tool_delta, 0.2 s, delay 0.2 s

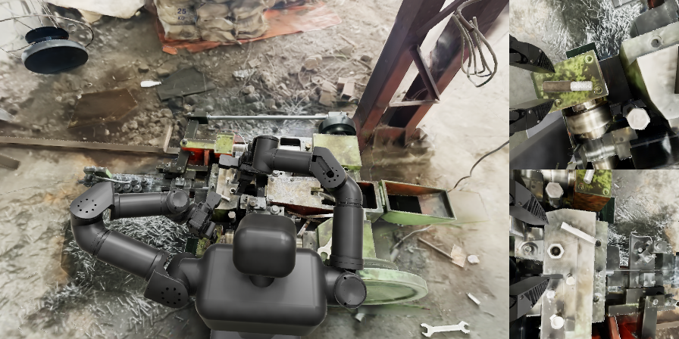R -66 1108 632, -35 94 1, 2 0 100, 74. L -177 1146 408, 0 100 0, 92 0 -39, 40. Camera 1173, 1 84 55, 100 -1 0

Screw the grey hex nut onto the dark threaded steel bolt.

R500500519500500500469 L500500505500500500501
